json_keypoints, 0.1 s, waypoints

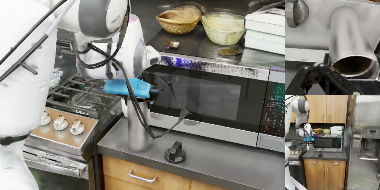R 551 326 170, 26 17 -95, -57 82 -1, 75. Camera -93 -521 780, 54 69 -47, 79 -62 0
{"arm": {"points": [519.5, 304.7, 283.8, 578.4, 286.5, 170.3, 523.9, 364.9, 169.6]}}

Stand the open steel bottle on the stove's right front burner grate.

{"arm": {"points": [519.2, 303.9, 315.9, 565.8, 301.7, 201.9, 534.9, 347.2, 201.7]}}
